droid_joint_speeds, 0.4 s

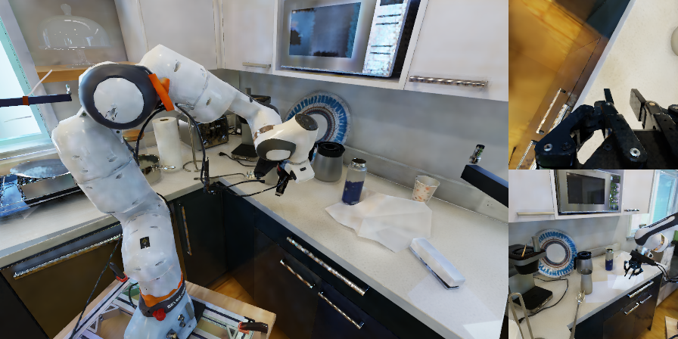R joints -46 -14 9 -140 35 128 27, 430 -216 129, 32 27 -91, 94 2 34, 28. Camera -317 -402 626, 82 32 -47, 36 -93 0

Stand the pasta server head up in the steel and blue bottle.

[0.11, 0.06, 0.16, 0.19, -0.14, -0.10, 0.27, 0.68]
